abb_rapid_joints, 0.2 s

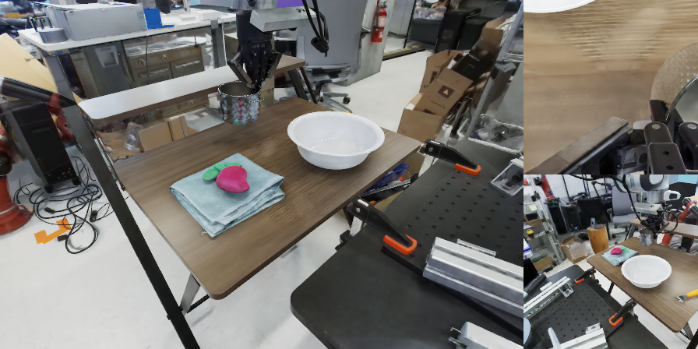R joints 11 41 -7 -93 7 135 1, 692 64 133, 1 3 -100, 0 100 3, 4. Camera 181 468 372, 63 -51 -59, -64 -77 -2
MoveAbsJ [10.9,41.1,-6.9,-93.0,7.5,135.3,0.5], vmax, fine, tool0;
g_MoveTo 3.8;

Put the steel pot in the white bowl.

MoveAbsJ [11.7,39.1,-7.7,-95.1,6.0,134.6,1.5], vmax, fine, tool0;
g_MoveTo 0.0;
